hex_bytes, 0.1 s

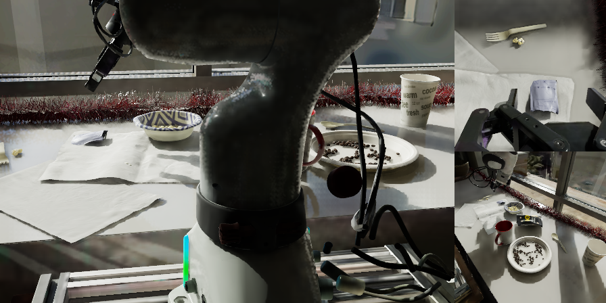R -277 224 980, -57 81 -12, -17 3 99, 88. Camera 347, 0 35 94, 100 -1 0

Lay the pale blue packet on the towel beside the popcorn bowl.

80080080080080080000D
